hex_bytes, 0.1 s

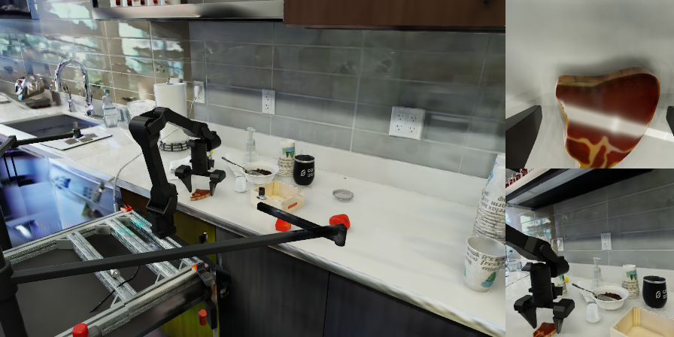R -194 599 1246, 0 100 1, 94 0 -33, 86. Camera 616, 0 38 93, 100 0 0

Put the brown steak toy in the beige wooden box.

8028017F78008008000F5
